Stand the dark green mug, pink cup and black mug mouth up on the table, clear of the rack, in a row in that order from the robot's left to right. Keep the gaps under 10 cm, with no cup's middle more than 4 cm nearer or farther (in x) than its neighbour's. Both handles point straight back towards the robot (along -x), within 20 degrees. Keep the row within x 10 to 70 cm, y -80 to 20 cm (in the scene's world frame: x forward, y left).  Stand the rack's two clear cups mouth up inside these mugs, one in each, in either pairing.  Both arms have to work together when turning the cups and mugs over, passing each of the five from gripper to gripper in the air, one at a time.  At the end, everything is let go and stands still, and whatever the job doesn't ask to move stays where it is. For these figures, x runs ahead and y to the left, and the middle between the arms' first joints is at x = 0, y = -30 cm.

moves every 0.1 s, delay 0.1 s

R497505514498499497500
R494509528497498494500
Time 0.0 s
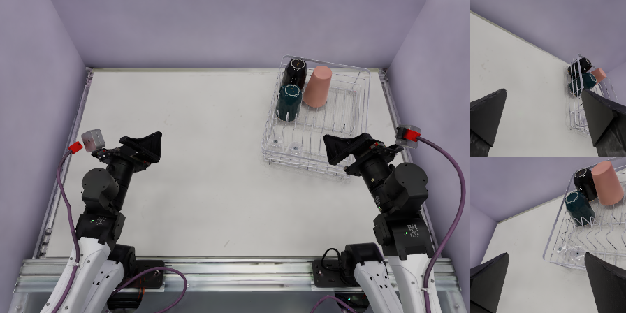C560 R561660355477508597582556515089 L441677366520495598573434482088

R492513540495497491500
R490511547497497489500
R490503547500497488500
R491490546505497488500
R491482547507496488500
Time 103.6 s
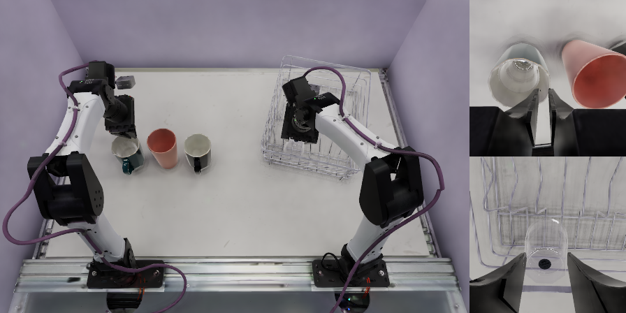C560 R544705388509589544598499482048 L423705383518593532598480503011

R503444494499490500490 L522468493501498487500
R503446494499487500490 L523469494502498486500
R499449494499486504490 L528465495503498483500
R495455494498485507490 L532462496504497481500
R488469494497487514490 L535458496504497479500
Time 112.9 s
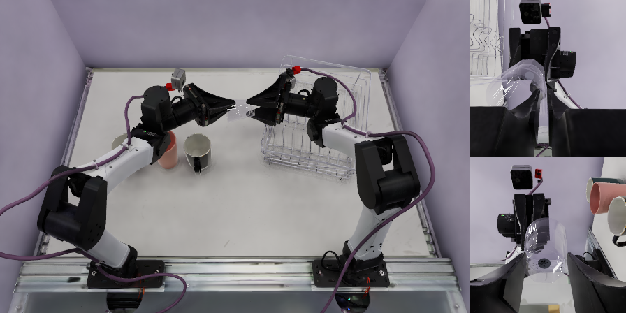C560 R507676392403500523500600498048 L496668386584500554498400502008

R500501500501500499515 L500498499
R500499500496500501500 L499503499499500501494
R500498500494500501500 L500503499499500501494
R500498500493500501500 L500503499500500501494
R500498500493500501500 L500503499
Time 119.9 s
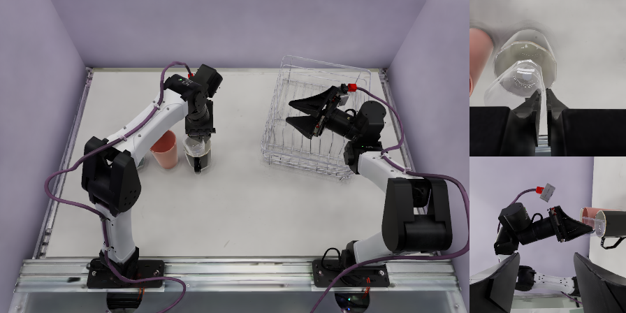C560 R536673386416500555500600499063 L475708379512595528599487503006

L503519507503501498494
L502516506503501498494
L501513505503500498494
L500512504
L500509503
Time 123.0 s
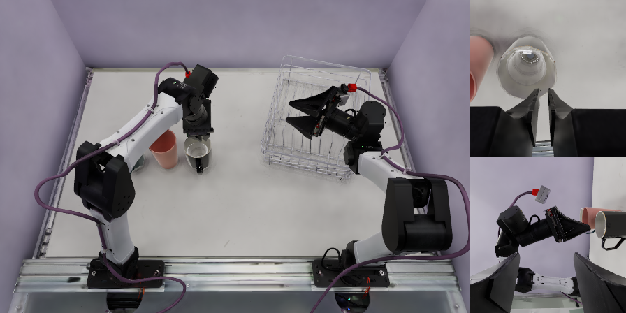C560 R536673386416500555500600499063 L472699379515592537599484500011

L444463468512498508500
L443470469512498510500
L444473472512498510500
L460486482508499509500
L476497491504499508500
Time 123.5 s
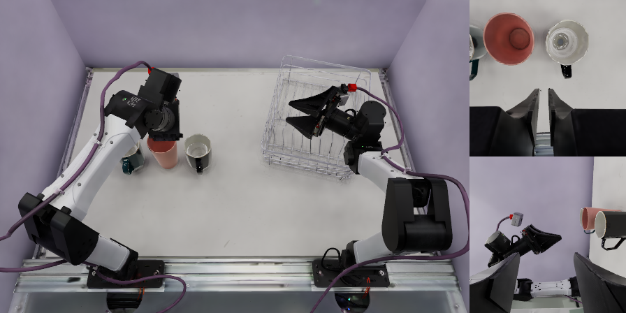C560 R536673386416500555500600499063 L455683368511585552599487500011

L489507499500500507500
L495514502497499506500
L496514502497499505500
L497514503497499505500
L498512503497499504500
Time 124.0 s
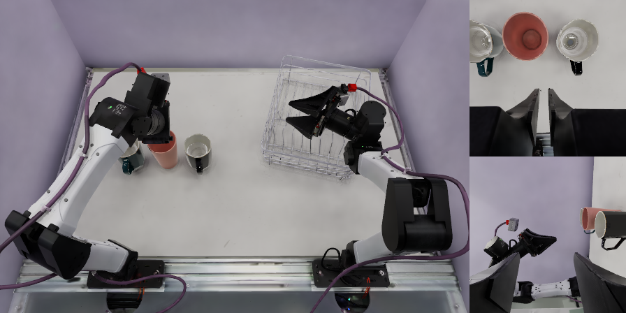C560 R536673386416500555500600499063 L451681366509583555600490499011

L499508503498499503500
L500503501
hold
hold
L501498500
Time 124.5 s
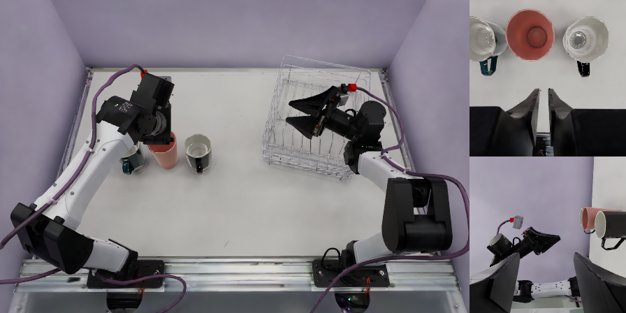C560 R536673386416501555500600499063 L450684367505585553600494501011

L501497500
L501497500
L501498500
L501498500
L501498500
L500498500
L501498500
L501498500
L501498500
L500498500
L500498500
L500498500
L501498500
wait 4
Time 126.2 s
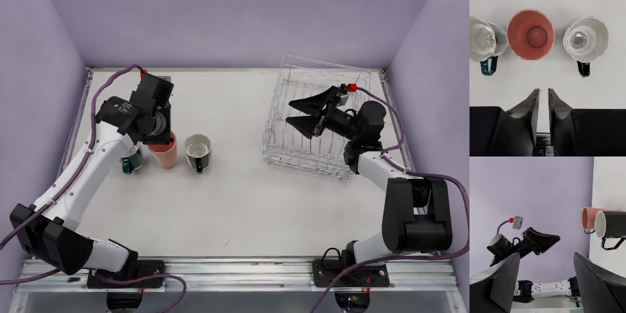C560 R536673386416501555500600499063 L450684366505585553600494501011

hold
hold
hold
hold
hold
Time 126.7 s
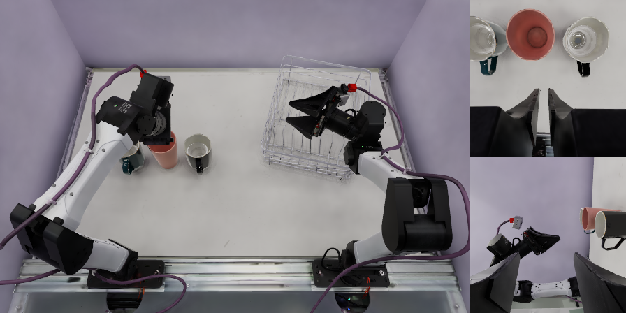C560 R536673386416501555500600499063 L450684366505585553600494501011

hold
hold
hold
hold
hold
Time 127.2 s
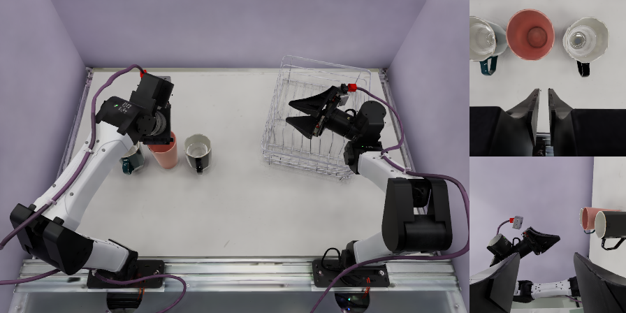C560 R536673386416501555500600499063 L450684366505585553600494501011

done
